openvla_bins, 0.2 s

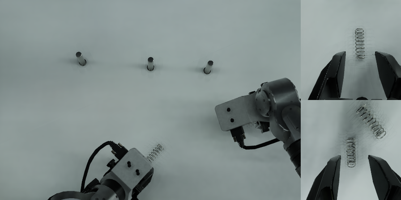R 210 30 931, -1 22 98, -28 -94 21, 34. L -16 126 917, 48 -36 80, 73 67 -14, 37. Camera 969, 0 -20 -98

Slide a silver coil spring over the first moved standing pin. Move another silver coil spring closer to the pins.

129 129 130 128 129 124 105 127 128 128 128 128 128 112
